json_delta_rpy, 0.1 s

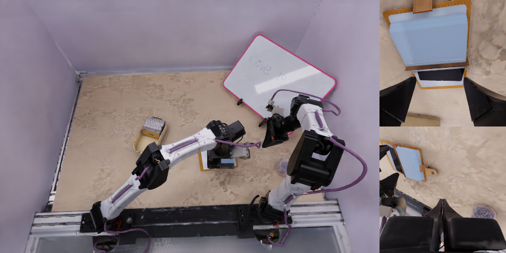R 266 -338 89, 7 47 -88, 6 -88 -47, 0. L 241 -127 28, 1 -15 -99, -100 6 -2, 89. Camera -86 -27 938, 47 0 -88, -4 -100 -2

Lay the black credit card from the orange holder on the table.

{"left": {"position": {"x": -0.6, "y": -0.5, "z": -0.2}}}
